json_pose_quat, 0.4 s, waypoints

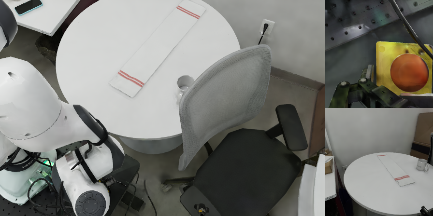R 20 -240 119, 12 32 -94, 92 -38 -1, 88. Camera -7 -526 1098, 38 23 -90, 51 -86 0
{"arm": {"position": [0.020, -0.240, 0.119], "rotation": [0.100, -0.818, -0.548, -0.143], "gripper": 0.088}}

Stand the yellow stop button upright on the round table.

{"arm": {"position": [0.019, -0.239, 0.119], "rotation": [0.098, -0.819, -0.547, -0.144]}}
